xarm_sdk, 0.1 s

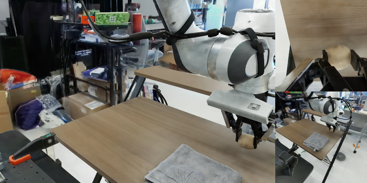R 753 -157 51, 21 -1 -98, 1 100 -1, 43. Camera 149 -350 400, 66 67 -35, 71 -70 0
arm.set_servo_cartesian([753.0, -157.3, 51.3, -179.3, 12.0, 179.4])
arm.set_gripper_position(410)

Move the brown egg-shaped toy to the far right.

arm.set_servo_cartesian([769.4, -159.0, 38.5, -180.2, 11.7, 180.0])
arm.set_gripper_position(28)
